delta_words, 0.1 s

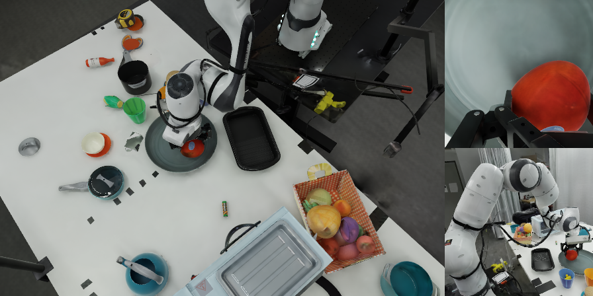R -107 1038 545, 1 100 2, 95 -1 32, 74. Camera 1081, 0 89 46, 100 0 0

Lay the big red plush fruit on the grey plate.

R left 9 down 4 near 12 tipnear 1 ccw 1 close 40
